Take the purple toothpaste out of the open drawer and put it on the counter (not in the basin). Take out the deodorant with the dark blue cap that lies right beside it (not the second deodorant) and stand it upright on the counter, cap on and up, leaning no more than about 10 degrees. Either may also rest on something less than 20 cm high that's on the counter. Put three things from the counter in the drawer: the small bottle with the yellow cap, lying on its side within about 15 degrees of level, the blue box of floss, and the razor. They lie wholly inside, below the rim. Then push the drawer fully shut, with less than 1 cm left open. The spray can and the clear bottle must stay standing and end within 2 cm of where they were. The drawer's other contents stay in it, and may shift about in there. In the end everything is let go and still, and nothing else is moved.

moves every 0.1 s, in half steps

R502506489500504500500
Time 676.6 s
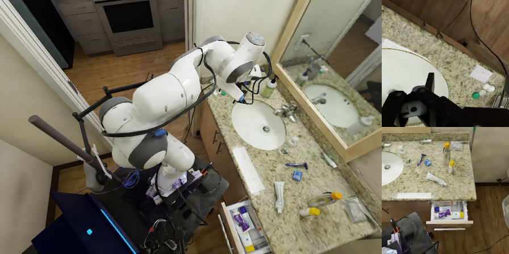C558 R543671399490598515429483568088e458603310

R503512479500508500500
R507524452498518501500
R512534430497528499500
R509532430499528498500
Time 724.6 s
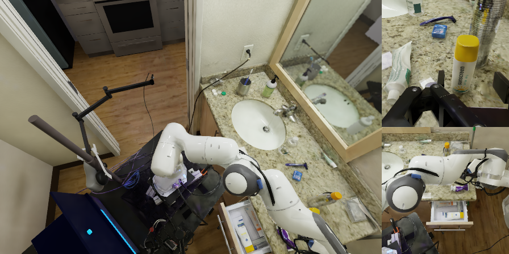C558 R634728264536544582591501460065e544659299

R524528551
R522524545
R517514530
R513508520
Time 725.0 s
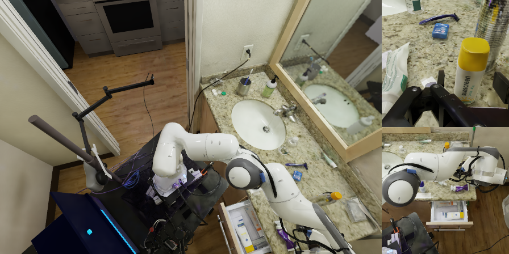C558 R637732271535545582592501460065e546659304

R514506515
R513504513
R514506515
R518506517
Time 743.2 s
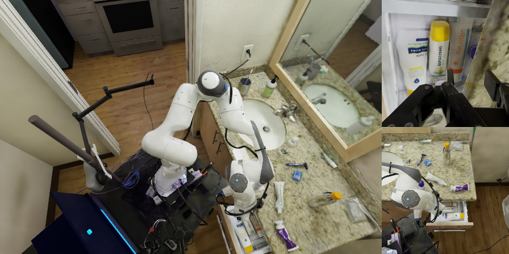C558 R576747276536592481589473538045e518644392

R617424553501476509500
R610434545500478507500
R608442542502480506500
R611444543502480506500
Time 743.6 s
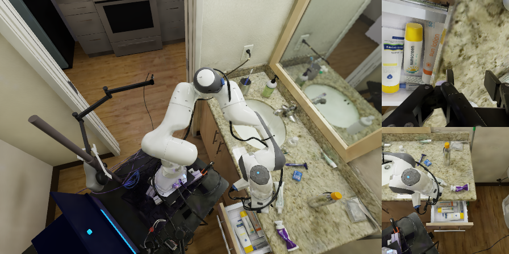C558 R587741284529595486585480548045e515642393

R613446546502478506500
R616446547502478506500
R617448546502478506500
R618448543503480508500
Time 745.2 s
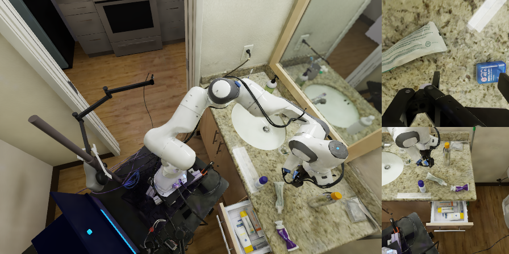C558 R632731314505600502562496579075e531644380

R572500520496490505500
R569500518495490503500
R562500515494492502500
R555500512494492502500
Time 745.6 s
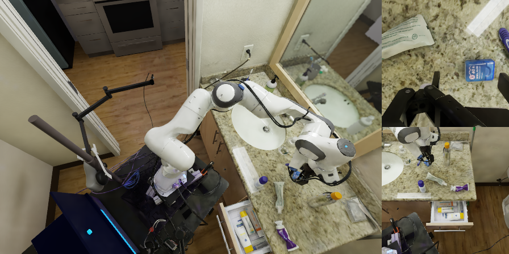C558 R637731317501600502558497581075e534646377

R549500509493494500500
R546500508493496500500
R546500508496496500500
R547500510496494500500
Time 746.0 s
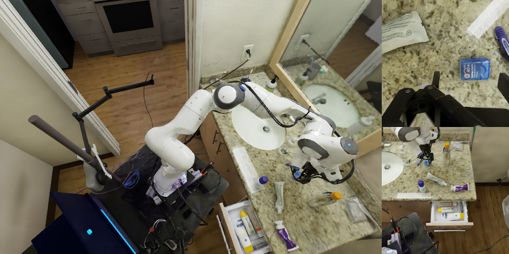C558 R639731318500600502557498582075e536648376

R547500510496494500500
R542500506494496499500
R538500504494498499500
R533500503494498499500
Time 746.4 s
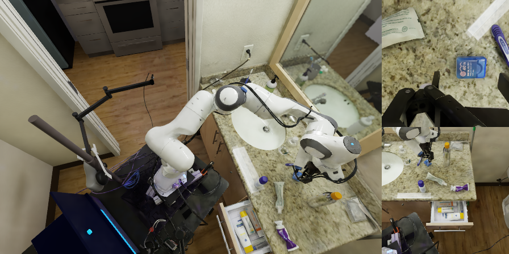C558 R641731319499600502556499583075e537649374

R531500504
R530500502495498496500
R530500502495498496500
R527500502
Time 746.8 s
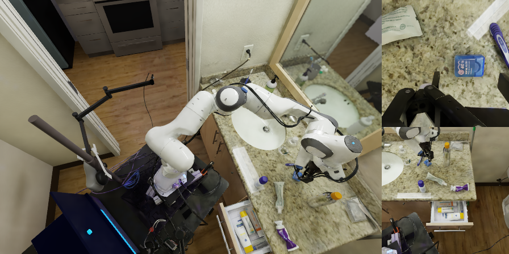C558 R643731319499600502555499583075e538649374

R523502499
R515502497
R508502497
hold
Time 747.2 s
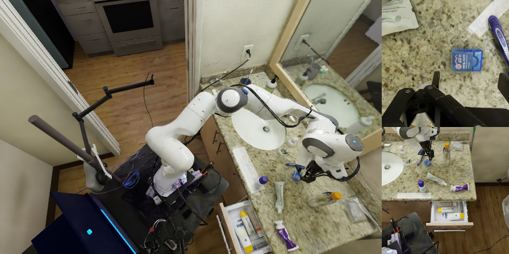C558 R645732319500600500555501584075e539651373

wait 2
R497498502
R497498502
R497498502
R497498502
R497498502
R497498502
R497498502
R497498502
R497498502
R498498504
R498498504
R498496504
R498496504
R500504504
R502512503502498499500
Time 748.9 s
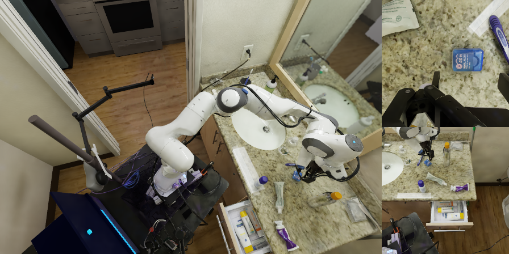C558 R645732319500600500555500584075e538651374

R504530502500496500500
R506548501500494500500
R507562500500494500500
R508566497500494500500
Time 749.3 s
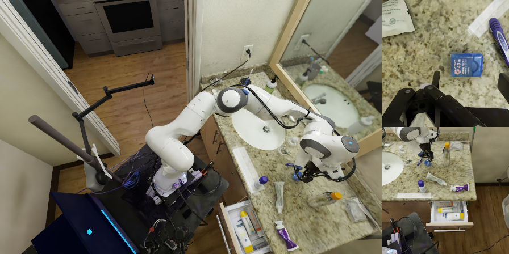C558 R645736320500600500555500584075e539651374

R508564490500494500500
R509550485497494499500
R511544484497494499500
R511538484497494499500
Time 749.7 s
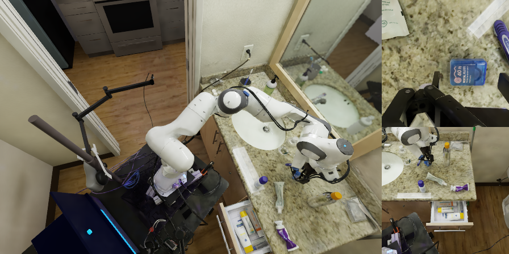C558 R645742321500600501554499584075e539653374

R510538486497494499500
R510538486
R509538485
R509538485
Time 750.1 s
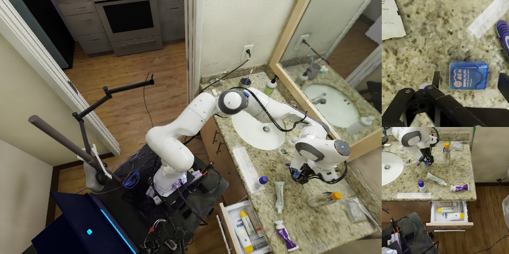C558 R645745321500600501554500584075e539654375

R509536485
R509532485
R509526485
R509522485
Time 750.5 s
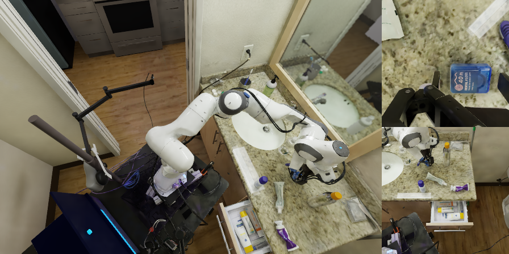C558 R645747321500600500554500584075e540656375

R510518486
R509516487
R508512490
R509506496
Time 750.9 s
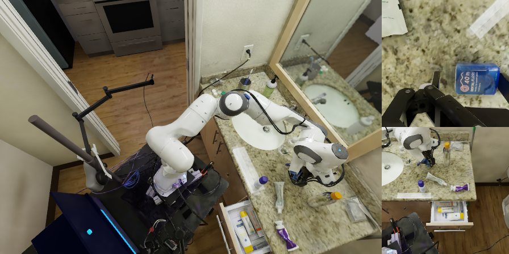C558 R645749319500600500552500585075e541657374

R508500502
R507496503
R502496503
R498496501
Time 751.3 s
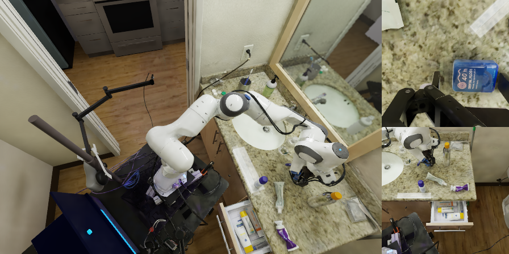C558 R646750319500600499551500586075e541658374

R497496499
R496498500
R496498500
R496498500
R497498502
R497498502
R497498502
R497498502
hold
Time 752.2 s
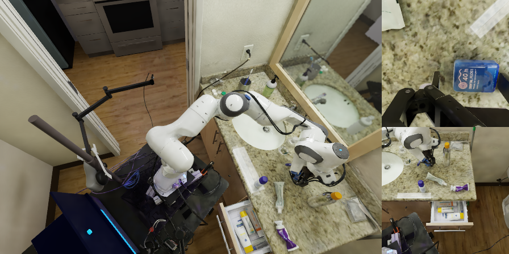C558 R646749319500600499552500586075e541658374

hold
R498498501501502502460
R498498501500502500460
R498498501500500500460
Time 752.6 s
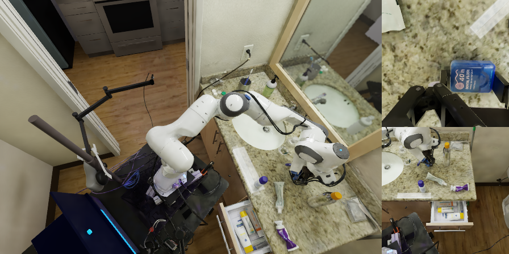C558 R646749319500600500552500585055e541658374

R500498500500500500460
R499500503500500500460
R499500503500500500460
R499500503500500500460
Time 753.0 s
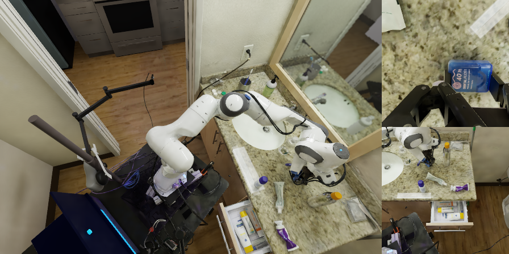C558 R646749319500600500552500585051e541658374

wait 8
R499490498
R499480498
R494456494500498500490
R491432489
R469420470501490502490
R448420453501482502490
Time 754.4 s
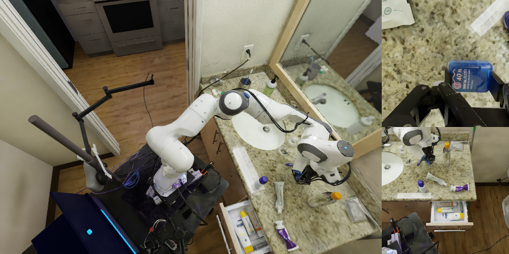C558 R646741317501600499552501586051e540655374

R428440437503476501490
R417462430504474502490
R411478432504472502490
R431488452501478502490
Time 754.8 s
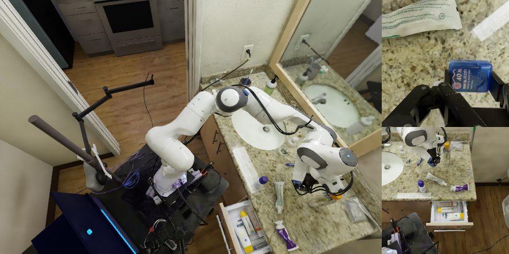C558 R636736306500600500543500590051e538649373

R433490455500478500490
R432488453497476499490
R422486446497472499490
R437486457499476498490
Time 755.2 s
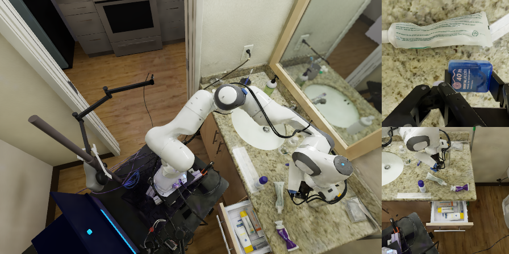C558 R627735299499600500534500594051e536646374

R432486458499476498490
R428486458501474497490
R417486453499472498490
R433486462501478497490
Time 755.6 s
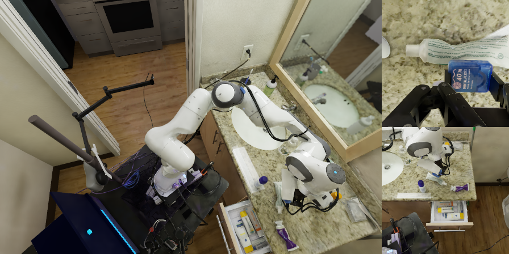C558 R617735292499600500525500597051e534643375

R431486463501478497490
R428484463501476497490
R420484457500472496490
R435484466500476496490
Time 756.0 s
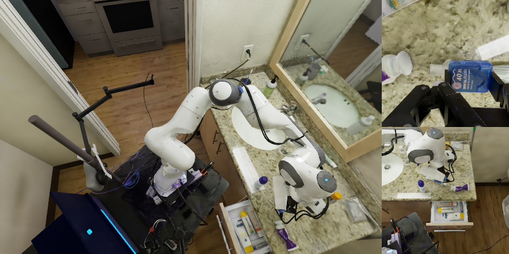C558 R606736286498600500516500599051e531640375

R432486465500476496490
R430488465501474497490
R422490457500472496490
R441490467500478496490
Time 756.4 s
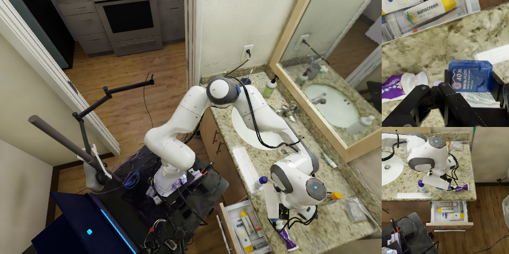C558 R595736280498600500506500600051e529637375

R438498471500476496490
R436506475500474496490
R427514471500470496490
R445506478500478496490
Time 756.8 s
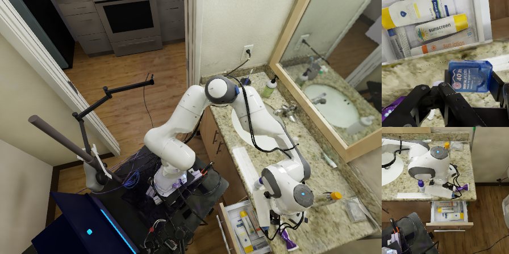C558 R585740276497600500496500600051e528635374

R446512480501478494490
R449518483500476493490
R440528481502472492490
R455524486502478492490
